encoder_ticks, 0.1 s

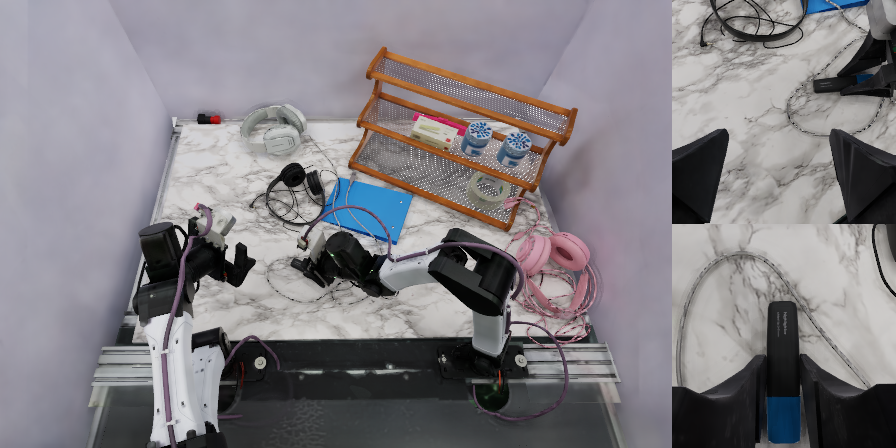R joints 58 110 49 30 -5 -4, 235 105 21, 37 77 -52, 90 -44 0, 26. L joints 15 35 38 -43 41 26, 207 257 181, 72 -49 -49, -54 -84 5, 87. Camera -167 45 956, 49 -1 -87, -1 -100 1
2713,3298,2606,2385,1995,2007,26,2215,2448,2486,1560,2519,2339,87

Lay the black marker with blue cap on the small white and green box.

2711,3258,2622,2331,1994,2006,0,2215,2448,2486,1560,2519,2339,87
